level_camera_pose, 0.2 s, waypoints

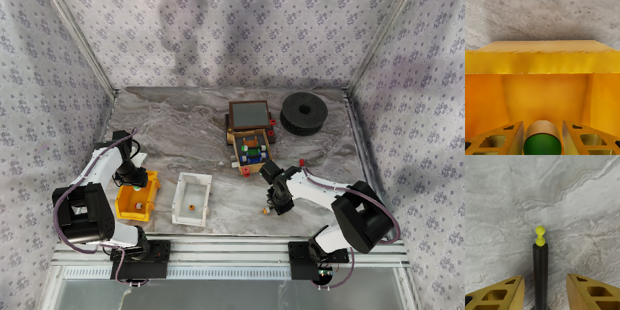R 165 932 301, 0 100 0, 46 -1 -89, 29. L -355 876 365, -2 100 -2, 99 2 -11, 25. Camera 952, 0 87 49, 100 0 0
R541733325500600500546499411029 L411719341498600498599502489025

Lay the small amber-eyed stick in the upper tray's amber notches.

R541735326500600500546500411030 L411730344499600505599502489015
